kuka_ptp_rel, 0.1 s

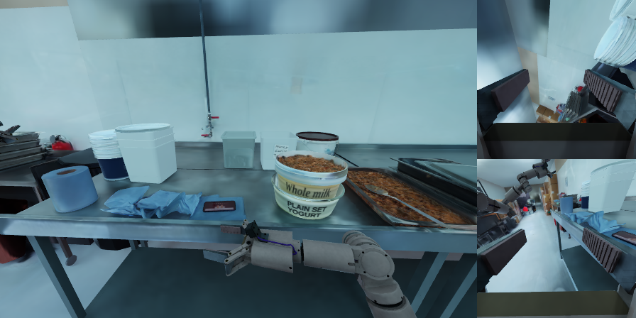R joints -72 98 79 -128 50 70 -19, 358 68 131, 29 95 -13, 95 -30 -10, 81. L joints -64 -25 39 -108 0 37 3, 598 786 420, 88 37 28, 36 -18 -91, 81. Torso joints 0. Base. Head 0 19. Camera 44 1 452, 94 1 -33, 0 -100 -1

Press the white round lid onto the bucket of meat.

L: PTP_REL {A1 5.39, A2 5.61, A3 -1.56, A4 4.18, A5 1.44, A6 -2.49, A7 -4.26}
